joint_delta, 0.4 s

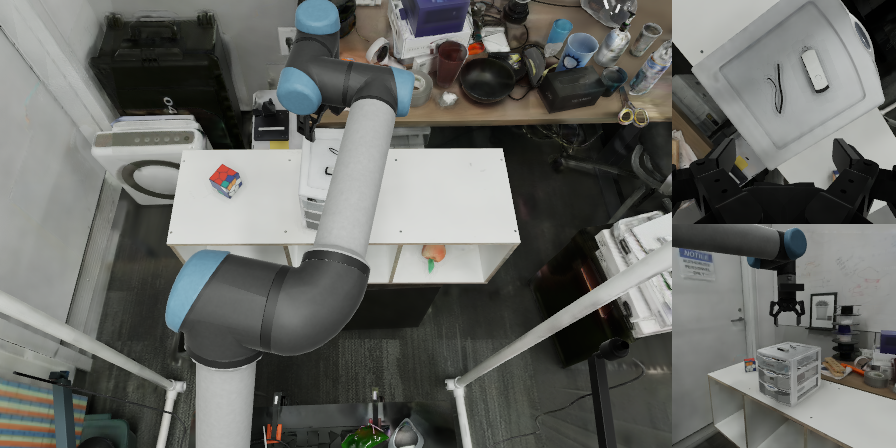R joints -193 -52 50 -88 -90 113, 764 -41 266, -1 0 -100, -80 59 0, 85. Camera 89 -74 1116, 45 1 -89, 0 -100 -1

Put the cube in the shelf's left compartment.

R501502497500499499501
